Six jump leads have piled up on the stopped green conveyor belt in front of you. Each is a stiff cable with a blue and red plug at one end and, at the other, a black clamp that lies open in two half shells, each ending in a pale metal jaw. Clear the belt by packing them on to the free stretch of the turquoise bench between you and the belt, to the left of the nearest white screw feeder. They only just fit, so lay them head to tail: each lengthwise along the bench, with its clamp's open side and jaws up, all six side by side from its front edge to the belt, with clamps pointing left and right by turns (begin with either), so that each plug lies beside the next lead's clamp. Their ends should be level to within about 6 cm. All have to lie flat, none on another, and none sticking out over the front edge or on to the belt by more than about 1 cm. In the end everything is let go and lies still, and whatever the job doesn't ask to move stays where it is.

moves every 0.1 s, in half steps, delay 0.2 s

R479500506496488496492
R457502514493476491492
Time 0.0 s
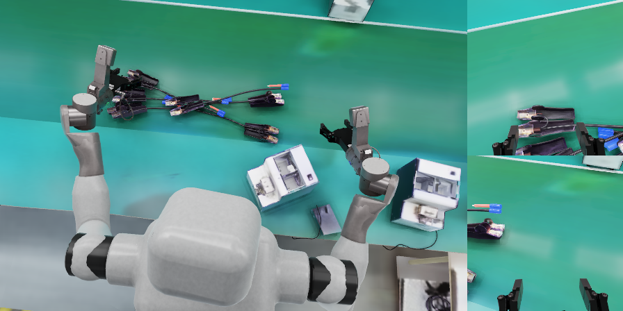C572 R581780364481558579598504520070e573768240 L419780405527560575594501466071e409767279

R448500519491468487485
R444500522490466485489
R444498524492466485485
R444498522492466485490
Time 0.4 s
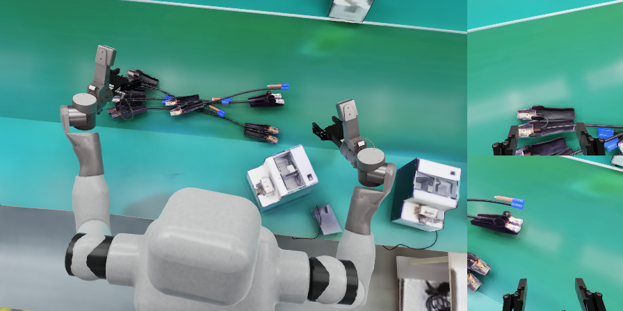C572 R572781366472564572593500536057e580765244 L419780405527560575594501466071e409767279

R444498522494466482485
R444496524496466482490
R444498524496466482485
R446496524498466482490
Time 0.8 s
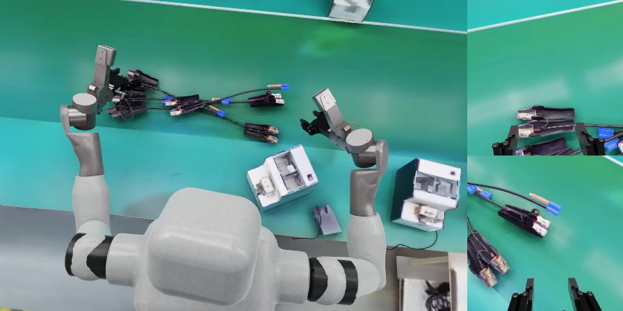C572 R560781370463571560581493558039e589759254 L419780405527560575594501466071e409767279

R444496524498466484485
R444496526500466484490
R444496526502466482494
R444496524502466482500e509460567
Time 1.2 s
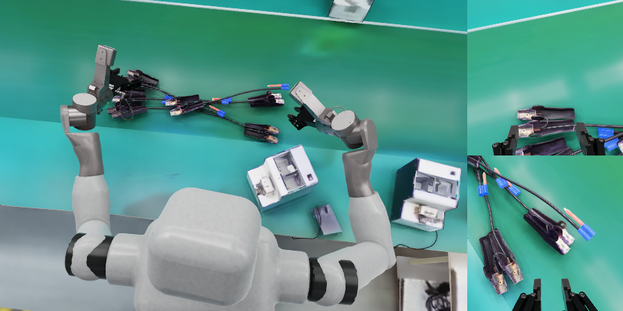C572 R548781374458576549563486576022e593753266 L419780405527560575594501466071e409767279

R440496524502466484500e507458566
R446496526504466483500
R444496526504466483500
R440496524504466483500
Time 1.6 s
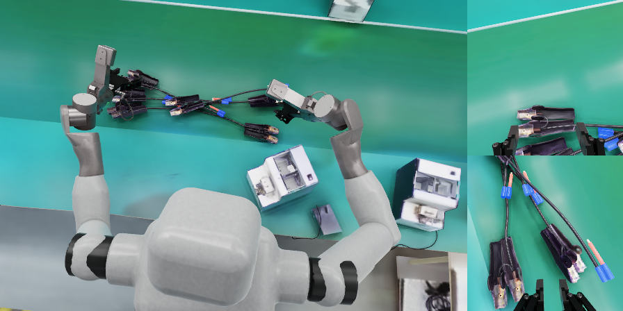C572 R537782378457581539541479589019e594747279 L419780405527560575594501466071e409767279

R440494524507466485500e484460560
R440494524509466485500e486456558
R446496526511466485500
R442496524511466485500
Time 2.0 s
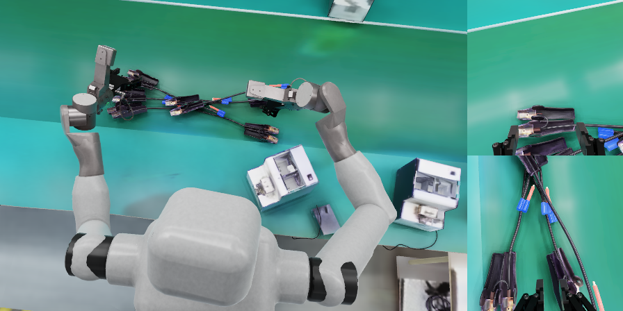C572 R525782382457584532516473595019e590741290 L419780405527560575594501466071e409767279

R446498520509470487500
R451496517507474491500e478466540
R461498516507480493500e485464534
R483496512505490493500
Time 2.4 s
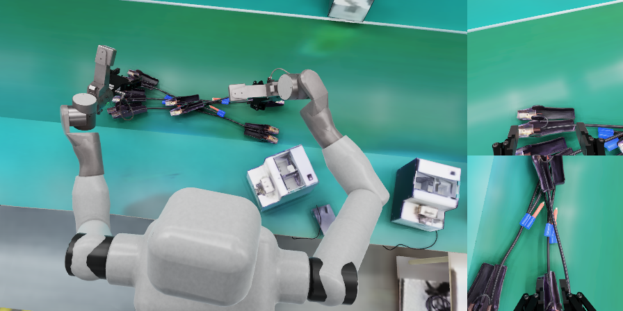C572 R514782386458586527491466594019e584736299 L419780405527560575594501466071e409767279

R483498508504490496500
R483498508504488496500
R481500508504490496500e494476517
R484498506504492498500e497474514
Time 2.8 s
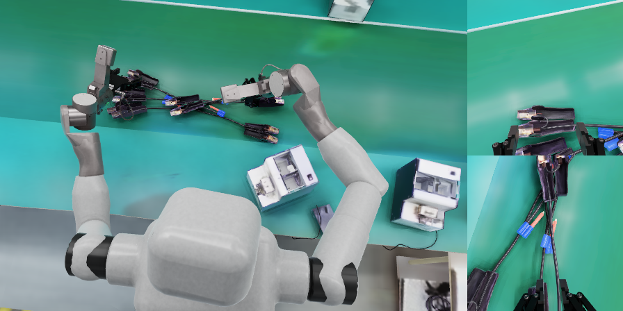C572 R509782388459587526481463591019e582731303 L419780405527560575594501466071e409767279

R491498507504492496500
R491498507504492498500
R486498505504492498500
R488498505502494498500
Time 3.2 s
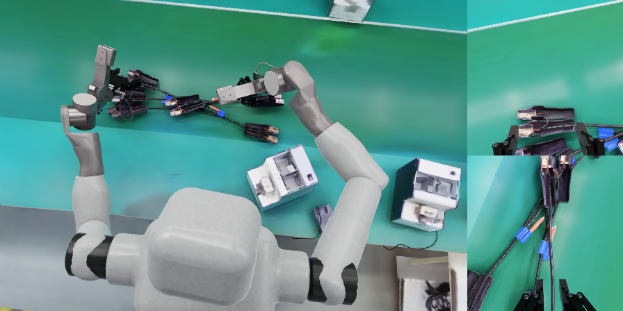C572 R506782389459587526475462589019e581728306 L419780405527560575594501466071e409767279

R492498505e497482510
R496498502e503484506
R504498504
R504500504
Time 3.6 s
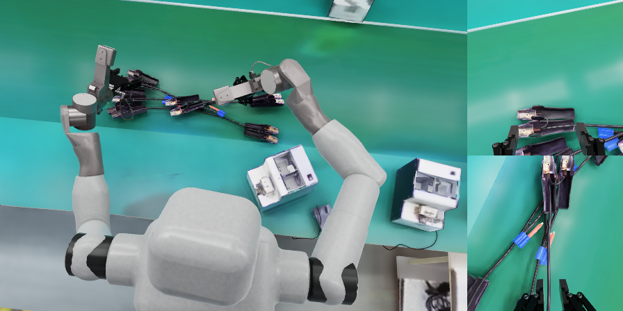C572 R504782389458587525471461587019e580727307 L419780405527560575594501466071e409767279

hold
hold
hold
hold
